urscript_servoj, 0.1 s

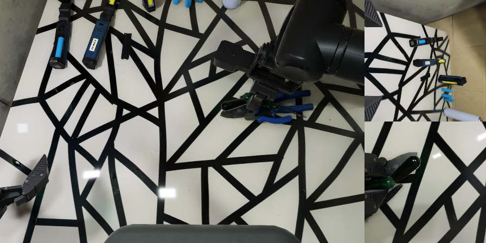R joints -83 -42 97 -104 -75 74 6, 413 -174 40, 1 2 -100, 92 -40 0, 23. L joints 62 9 49 -155 30 36 -31, 270 338 171, 80 -22 -56, -27 -96 -1, 108. Camera 145 2 846, 25 1 -97, 0 -100 -1
servoj([-1.4512, -0.7321, 1.7014, -1.8082, -1.3139, 1.2939, 0.0998]) # right
rq_move(201) # right
servoj([1.0747, 0.1571, 0.8511, -2.7095, 0.5190, 0.6334, -0.5488]) # left
rq_move(0) # left

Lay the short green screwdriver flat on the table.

servoj([-1.4830, -0.7424, 1.6811, -1.8303, -1.3490, 1.3305, 0.0972]) # right
rq_move(255) # right
